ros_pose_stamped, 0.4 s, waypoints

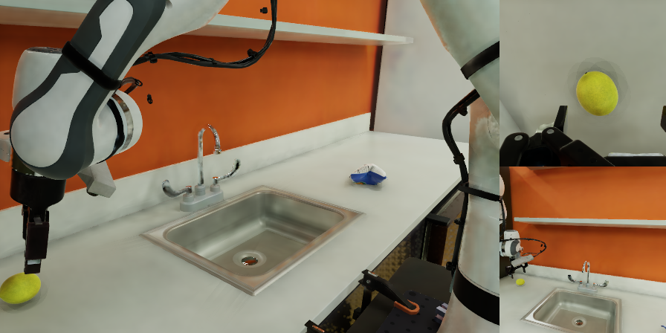R 622 321 205, 27 13 -95, -92 33 -21, 88. Camera -19 498 526, 63 -72 -29, -75 -66 0
pose: {position: {x: 0.6220, y: 0.3207, z: 0.2052}, orientation: {x: -0.580, y: 0.800, z: -0.024, w: 0.148}}
gripper: {position: 0.0878}

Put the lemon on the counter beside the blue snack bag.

pose: {position: {x: 0.6521, y: 0.3334, z: 0.1380}, orientation: {x: -0.581, y: 0.799, z: -0.025, w: 0.155}}
gripper: {position: 0.0875}
